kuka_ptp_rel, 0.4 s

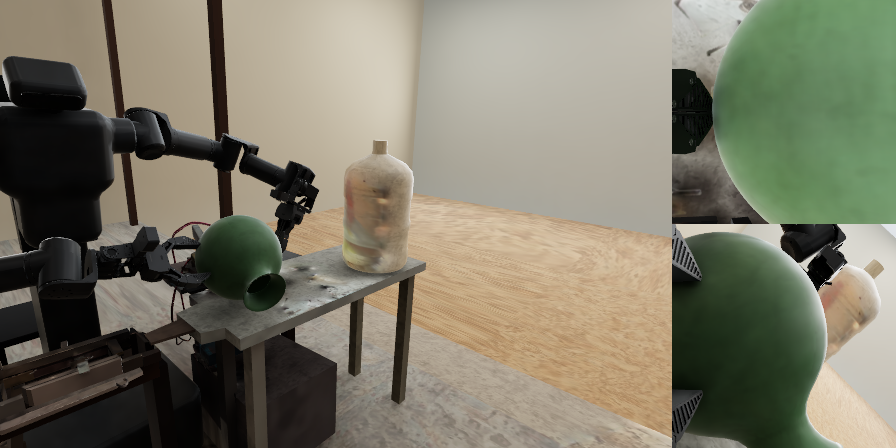R joints -26 -20 62 -105 -71 29 8, 268 260 172, -3 98 -21, 72 -12 -68, 90. L joints -130 110 -140 -80 16 -23 -84, 252 510 125, 2 -48 -88, -100 -6 1, 0. Camera 1243 -222 571, -67 69 -27, 72 70 2

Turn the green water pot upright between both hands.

R: PTP_REL {A1 -2.86, A2 -2.08, A3 4.90, A4 -1.03, A5 14.99, A6 -6.52, A7 6.12}
R: GRIP(79.7)
L: PTP_REL {A1 1.97, A2 -1.10, A3 0.57, A4 0.28, A5 1.13, A6 -0.28, A7 0.71}
